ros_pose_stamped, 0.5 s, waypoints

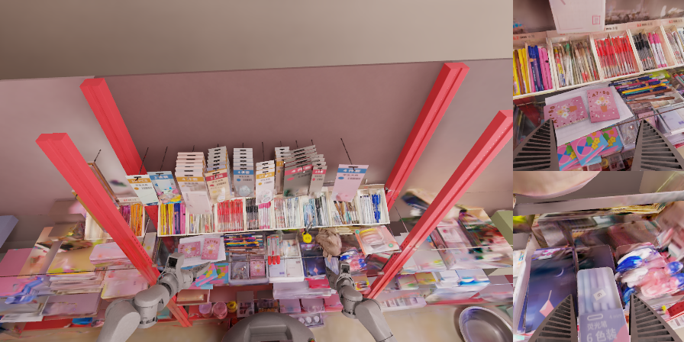R 501 -339 116, 68 -13 -72, -17 -99 2, 75. L 460 301 377, 72 -20 -67, -27 -96 0, 118. Camera -50 49 1421, 69 -2 -72, -5 -100 -2
right_pose: {position: {x: 0.5010, y: -0.3389, z: 0.1159}, orientation: {x: 0.925, y: -0.076, z: 0.370, w: 0.040}}
right_gripper: {position: 0.0753}
left_pose: {position: {x: 0.4603, y: 0.3012, z: 0.3771}, orientation: {x: 0.905, y: -0.124, z: 0.403, w: 0.053}}
left_gripper: {position: 0.1175}

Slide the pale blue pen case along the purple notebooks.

right_pose: {position: {x: 0.4327, y: -0.3393, z: 0.1045}, orientation: {x: 0.857, y: -0.013, z: 0.515, w: 0.006}}
right_gripper: {position: 0.0408}
left_pose: {position: {x: 0.4603, y: 0.3012, z: 0.3773}, orientation: {x: 0.905, y: -0.123, z: 0.403, w: 0.053}}
left_gripper: {position: 0.1186}
